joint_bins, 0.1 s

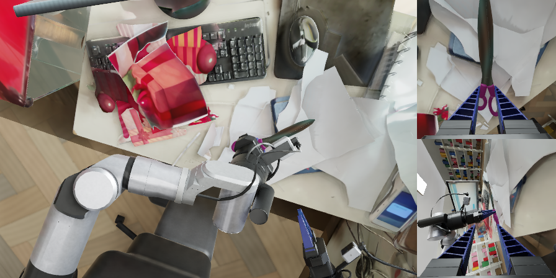R joints 38 -95 32 -117 -45 -54 -3, 219 -270 121, 76 60 -26, -21 -16 -97, 51. L joints -83 14 -73 -80 69 77 44, 325 -119 34, 9 -18 -98, -64 -76 8, 35. Camera 673 0 950, -38 1 -92, 31 -94 -14

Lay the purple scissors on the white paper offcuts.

128 128 128 128 128 128 128 127 128 127 128 130 128 127 128 0
